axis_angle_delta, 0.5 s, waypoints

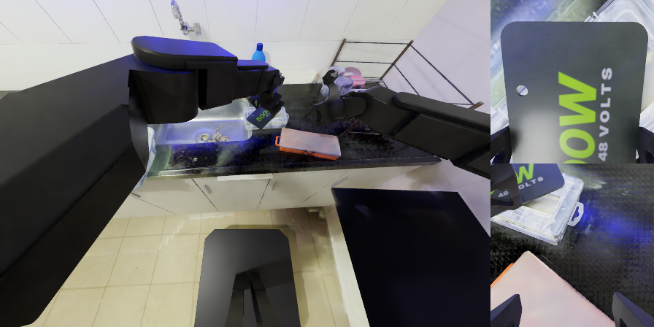R 612 -221 131, 59 31 -74, 46 -89 0, 59. L 717 -70 60, 21 -12 -97, -64 -77 -4, 84. Base. Camera 219 24 468, 50 -1 -87, 0 -100 1

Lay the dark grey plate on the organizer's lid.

right position: 0.0 0.0 0.0; rotation: -0.99 -0.12 -0.13 0.5; gripper: 6.0
left position: 0.2 0.1 -0.1; rotation: 0.34 -0.79 -0.52 0.2; gripper: 9.4
base: 0.0 0.0 0.0
